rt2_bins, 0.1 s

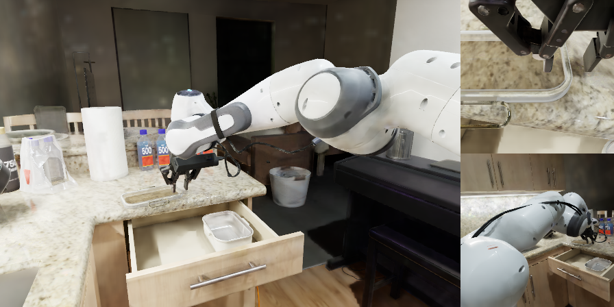R 867 193 25, 37 2 -93, 7 -100 0, 40. Camera 1 427 358, 87 -43 -24, -45 -89 -1

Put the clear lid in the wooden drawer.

0 128 128 128 128 128 128 138
